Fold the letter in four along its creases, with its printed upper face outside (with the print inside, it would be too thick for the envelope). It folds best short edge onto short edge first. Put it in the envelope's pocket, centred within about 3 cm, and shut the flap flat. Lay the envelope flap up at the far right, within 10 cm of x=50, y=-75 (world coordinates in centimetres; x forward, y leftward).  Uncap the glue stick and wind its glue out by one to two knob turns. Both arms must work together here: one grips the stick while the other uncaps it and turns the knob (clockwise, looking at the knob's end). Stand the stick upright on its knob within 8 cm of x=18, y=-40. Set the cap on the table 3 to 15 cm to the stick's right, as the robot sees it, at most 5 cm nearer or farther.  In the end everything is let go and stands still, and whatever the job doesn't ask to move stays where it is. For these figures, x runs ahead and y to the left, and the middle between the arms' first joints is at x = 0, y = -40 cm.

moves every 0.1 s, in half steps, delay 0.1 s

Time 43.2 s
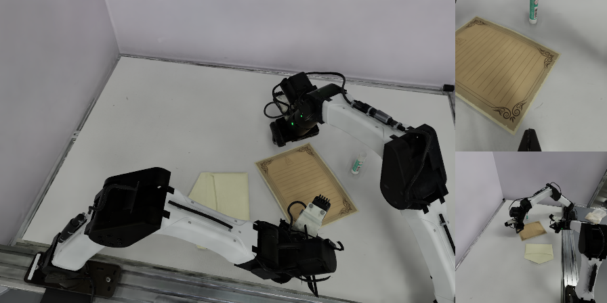C553 R537705413484592535407498463069 L544697340549560563579499439000

R492516486494498492500 L500498504
R490520484494496492500 L502494502
R492520482494496494500 L500496500
R496516486494498494500 L500496500
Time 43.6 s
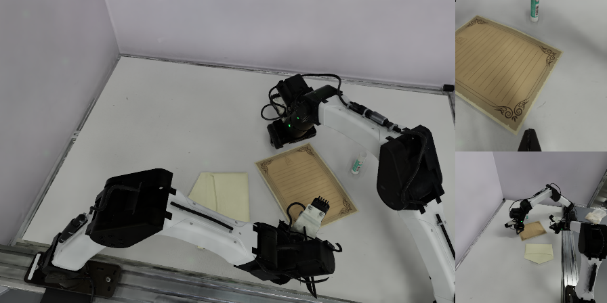C553 R536706412484593535407499462069 L544698340549559564579500439000

R500512488494498494500
R502510490496500494500
R502510490496500494500
R502508490496500494500
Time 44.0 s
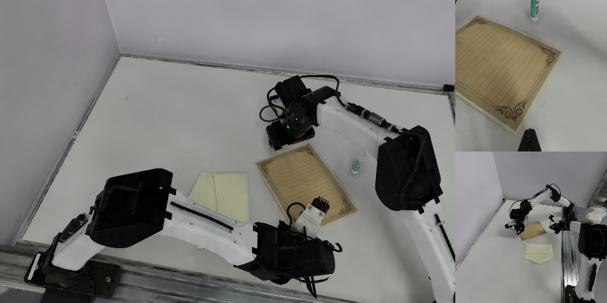C553 R535707412485593534408499462069 L544698340549559564579500439000

R500508490496498496500
R500506492
R500504496
hold
